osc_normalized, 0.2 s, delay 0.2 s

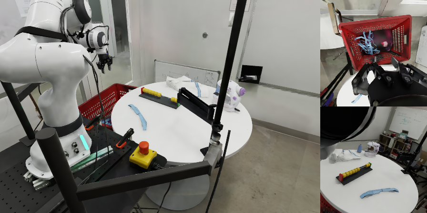R 627 467 168, 11 7 -99, 99 -2 11, 56. Camera -259 -560 687, 71 45 -54, 53 -85 0

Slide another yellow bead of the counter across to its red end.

[0.061, -0.335, -0.020, -0.018, 0.027, 0.000, -0.26]
